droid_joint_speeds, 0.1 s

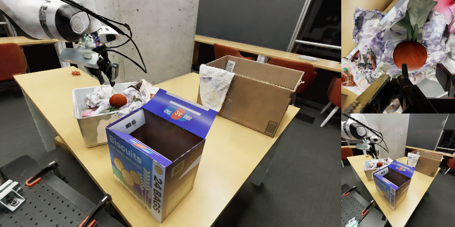R joints -9 11 22 -123 -6 151 2, 620 141 264, 29 8 -95, -25 97 1, 45. Camera 170 -432 549, 74 44 -52, 54 -84 6

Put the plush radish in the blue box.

[0.11, 0.15, -0.17, -0.20, -0.25, 0.55, 0.14, 0.49]
